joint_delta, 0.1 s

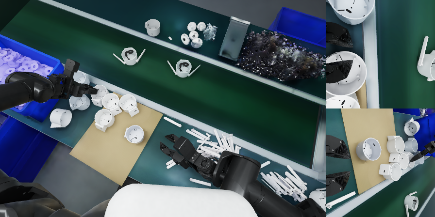R joints -31 -45 66 -136 -49 51 -10, 277 70 153, 26 70 -67, 94 -35 0, 26. L joints 90 102 45 -79 94 13 -12, 424 527 49, 47 -16 -87, -16 -98 9, 26. Camera 174 39 897, 30 11 -95, 34 -94 0

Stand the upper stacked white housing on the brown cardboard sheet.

R500500500500500500500501 L500499500502498500497474
